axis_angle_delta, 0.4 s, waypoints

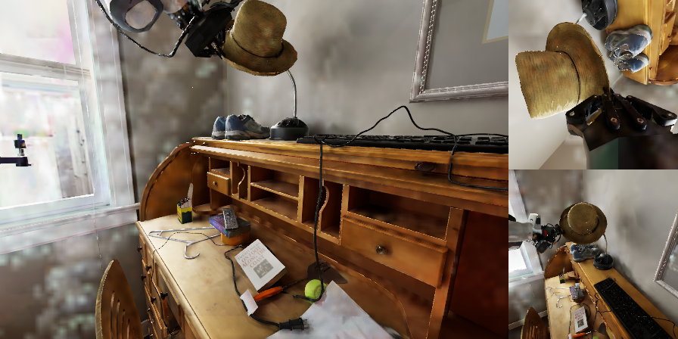R 756 -105 711, 92 28 -26, -38 65 -66, 5. Camera 239 -661 458, 77 61 -18, 62 -78 1

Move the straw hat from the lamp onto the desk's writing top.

position: -3.7 -4.4 5.5; rotation: 0.54 -0.69 0.48 1.0; gripper: 0.0
